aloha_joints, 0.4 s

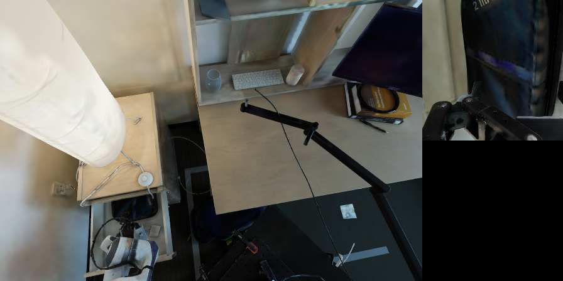R joints 51 79 -29 -86 -71 161 58, 634 204 -136, 62 -40 -68, -55 40 -73, 88. Camera 324 -60 981, 26 -27 -93, -71 -70 0
[0.886, 1.387, -0.513, -1.501, -1.232, 2.816, 1.017, 1.00]

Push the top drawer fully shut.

[1.023, 1.038, -0.540, -1.898, -1.331, 2.912, 1.073, 1.00]
